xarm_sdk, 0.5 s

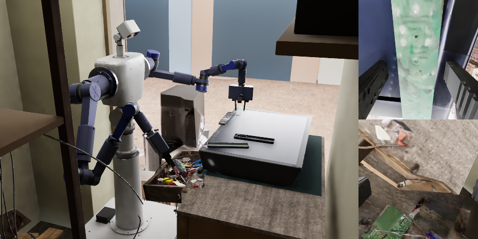R 458 -428 125, 59 0 -81, 50 -78 37, 82. L 593 421 122, 0 -1 -100, -100 -7 0, 45. Camera 953 -1676 813, -32 88 -34, 94 34 0
right.set_servo_cartesian([457.6, -428.3, 124.5, 155.3, -27.5, 44.5])
right.set_gripper_position(850)
left.set_servo_cartesian([592.9, 420.9, 122.3, 179.8, -0.3, -86.1])
left.set_gripper_position(469)

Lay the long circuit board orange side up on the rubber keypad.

right.set_servo_cartesian([457.6, -428.3, 124.5, 155.3, -27.4, 44.5])
left.set_servo_cartesian([593.1, 421.2, 119.4, 180.0, -0.3, -86.1])
left.set_gripper_position(470)
